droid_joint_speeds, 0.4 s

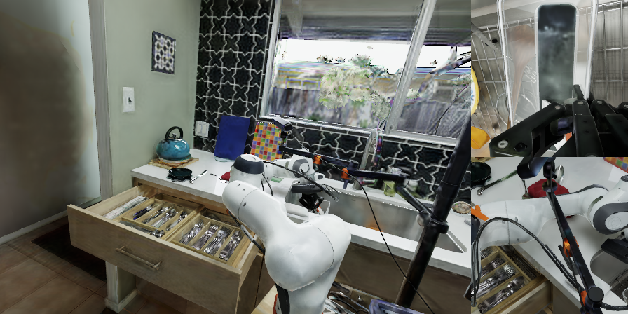R joints -11 85 -86 -93 67 103 -18, 640 174 179, 8 -36 -93, -10 93 -37, 3. Camera -484 -111 747, 77 57 -28, 62 -78 11

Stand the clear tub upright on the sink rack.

[-0.12, -0.03, 0.06, -0.03, 0.36, -0.07, -0.53, 1.00]
